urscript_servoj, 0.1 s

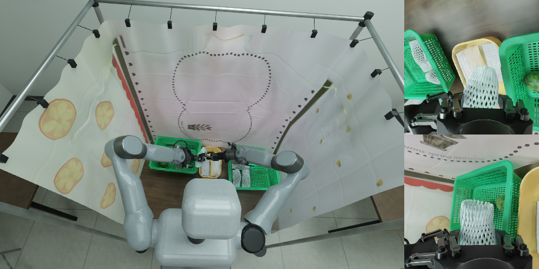R joints -132 -53 58 93 159 -18 -28, 506 -15 207, 18 83 -53, 8 -55 -83, 63. L joints -60 -73 123 -107 22 -1 1, 490 -6 204, 28 -49 -82, 34 85 -40, 62. Camera -86 -4 1468, 52 0 -85, 3 -100 2
servoj([-2.3071, -0.9177, 1.0039, 1.6177, 2.7707, -0.3226, -0.4859]) # right
rq_move(76) # right
servoj([-1.0555, -1.2775, 2.1448, -1.8594, 0.3924, -0.0137, 0.0153]) # left
rq_move(79) # left

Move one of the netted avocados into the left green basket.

rq_move(84) # right
servoj([-1.0555, -1.2770, 2.1438, -1.8594, 0.3948, -0.0144, 0.0170]) # left
rq_move(95) # left
